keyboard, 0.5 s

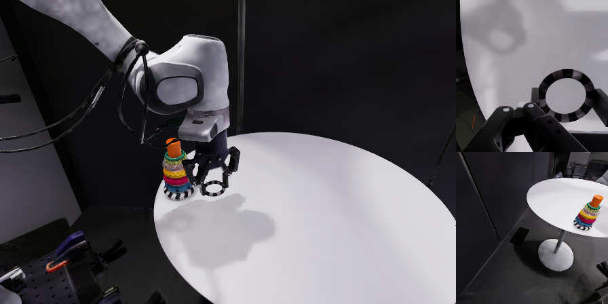R -42 366 480, 1 100 1, 89 -1 45, 60. Camera 494, -1 48 88, 100 2 0

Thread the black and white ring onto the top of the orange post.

> a55 r67 w73 i1 x41
